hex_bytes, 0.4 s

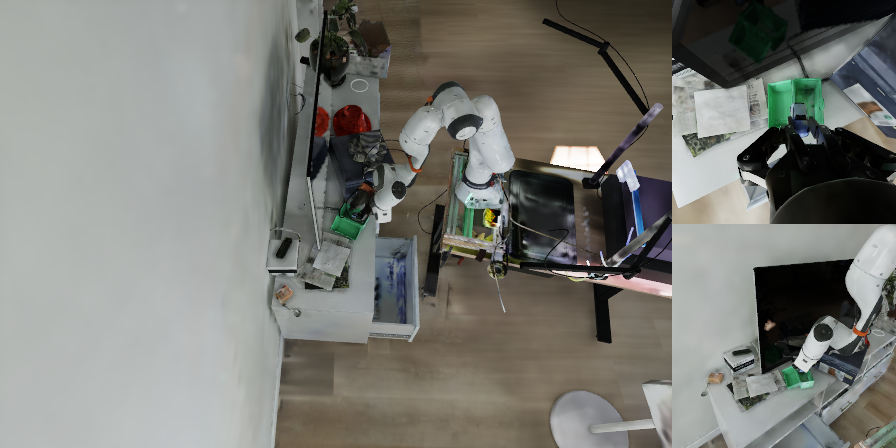R 112 1681 1022, -38 90 21, 49 0 87, 33. Camera 2320, 0 87 50, 100 0 0

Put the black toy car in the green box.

89E90C872801780808FFF
